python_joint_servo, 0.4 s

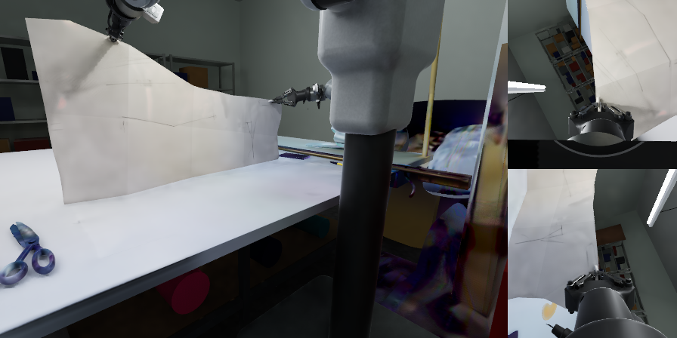R joints 64 33 -142 105 20 8 41, 613 -241 309, 85 49 -18, 25 -8 96, 9. L joints 57 33 -6 -110 1 9 -12, 583 474 487, 97 -6 -25, -19 47 -86, 9. Camera -350 724 297, 73 -64 -24, -66 -75 0
right.servo_j([1.118, 0.576, -2.487, 1.827, 0.340, 0.132, 0.720])
right.gripper.move(0.009)
left.servo_j([1.000, 0.582, -0.098, -1.915, 0.015, 0.161, -0.208])
left.gripper.move(0.009)

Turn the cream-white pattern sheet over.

right.servo_j([1.070, 0.436, -2.556, 1.932, 0.130, 0.020, 0.876])
right.gripper.move(0.000)
left.servo_j([0.744, 0.708, 0.339, -2.157, 0.028, 0.231, -0.440])
left.gripper.move(0.000)
